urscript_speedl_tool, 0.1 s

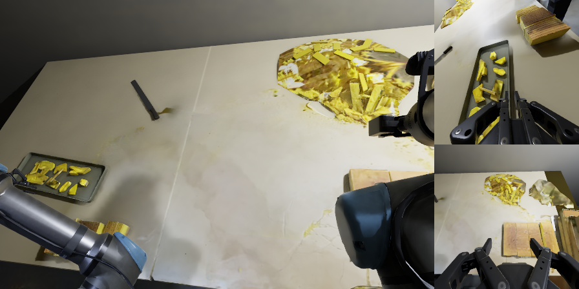R 238 508 343, 6 87 48, 99 2 -16, 88. L -965 882 556, 61 79 4, -29 27 -92, 17. Camera 937, -19 79 58, 97 23 0

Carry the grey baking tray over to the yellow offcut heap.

speedl(in_tool([0.000, 0.000, 0.000, 0.00, 0.00, 0.00]), a=5) # right
rq_move(0) # right
speedl(in_tool([-0.033, 0.000, 0.062, 0.00, 0.00, 0.00]), a=5) # left
rq_move(203) # left
